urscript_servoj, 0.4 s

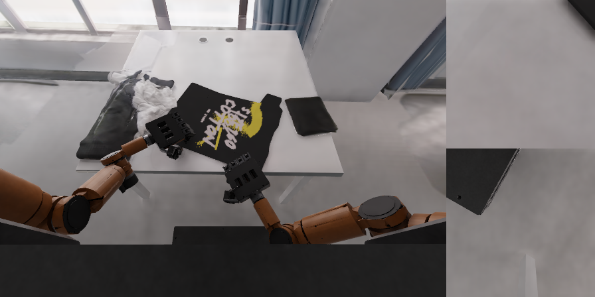R joints 117 -107 -11 35 -58 -78 -65, 416 -58 12, 8 -6 -100, -98 18 -9, 41, tips -95 -76 147, -97 -116 149, -74 -136 149, -37 -90 42, -19 -109 36. L joints -92 -101 -120 55 -104 -60 -29, 612 193 15, 10 2 -99, 94 -32 9, 41, tips -95 76 147, -97 116 147, -73 135 149, -37 91 43, -18 109 35. Torso joints 583. Base. Head 0 58. Camera 100 -1 794, 53 0 -85, 0 -100 0
servoj([2.0352, -1.8668, -0.1941, 0.6045, -1.0194, -1.3624, -1.1339]) # right
rq_move(185) # right
set_thumb([-0.095, -0.076, 0.147]) # right
set_index([-0.097, -0.116, 0.149]) # right
set_middle([-0.074, -0.136, 0.149]) # right
set_ring([-0.037, -0.090, 0.042]) # right
set_little([-0.019, -0.109, 0.036]) # right
servoj([-1.6116, -1.7601, -2.0902, 0.9518, -1.8194, -1.0532, -0.5072]) # left
rq_move(187) # left
set_thumb([-0.095, 0.076, 0.147]) # left
set_index([-0.097, 0.116, 0.147]) # left
set_middle([-0.073, 0.135, 0.149]) # left
set_ring([-0.037, 0.091, 0.043]) # left
set_little([-0.018, 0.109, 0.035]) # left
set_torso([0.583])
set_base([0.000, 0.000, 0.0000])
set_head([0.0003, 1.0112])

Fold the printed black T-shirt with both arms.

servoj([2.0326, -1.8807, -0.1965, 0.5849, -1.0112, -1.3634, -1.1350]) # right
rq_move(196) # right
set_index([-0.094, -0.112, 0.146]) # right
set_middle([-0.071, -0.130, 0.147]) # right
set_little([-0.019, -0.109, 0.035]) # right
servoj([-1.6128, -1.7535, -2.0882, 0.9457, -1.8193, -1.0595, -0.5091]) # left
rq_move(199) # left
set_thumb([-0.095, 0.077, 0.146]) # left
set_index([-0.094, 0.111, 0.143]) # left
set_middle([-0.070, 0.129, 0.145]) # left
set_ring([-0.037, 0.091, 0.042]) # left
set_base([0.000, 0.000, 0.0002])
set_head([0.0002, 1.0090])
